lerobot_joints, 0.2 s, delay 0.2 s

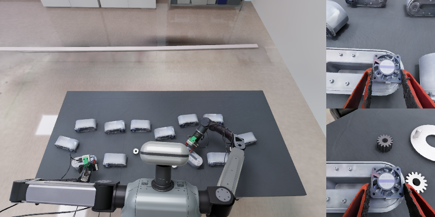R joints 20 148 -106 36 -83 -105, 381 -168 83, -59 50 -63, 65 76 0, 38. L joints 26 87 -37 123 65 -119, 251 471 83, 76 18 -62, 22 -98 0, 38. Camera -129 7 1303, 57 1 -82, 5 -100 2
{"right_j1.pos": 20.1, "right_j2.pos": 147.6, "right_j3.pos": -105.5, "right_j4.pos": 36.1, "right_j5.pos": -83.1, "right_j6.pos": -105.0, "right_grip.pos": 38, "left_j1.pos": 25.5, "left_j2.pos": 86.8, "left_j3.pos": -37.2, "left_j4.pos": 122.7, "left_j5.pos": 65.0, "left_j6.pos": -118.7, "left_grip.pos": 39}

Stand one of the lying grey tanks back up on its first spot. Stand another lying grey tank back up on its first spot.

{"right_j1.pos": 19.9, "right_j2.pos": 147.8, "right_j3.pos": -105.9, "right_j4.pos": 36.1, "right_j5.pos": -83.3, "right_j6.pos": -105.2, "right_grip.pos": 0, "left_j1.pos": 26.0, "left_j2.pos": 87.3, "left_j3.pos": -37.4, "left_j4.pos": 123.5, "left_j5.pos": 65.8, "left_j6.pos": -120.2, "left_grip.pos": 0}
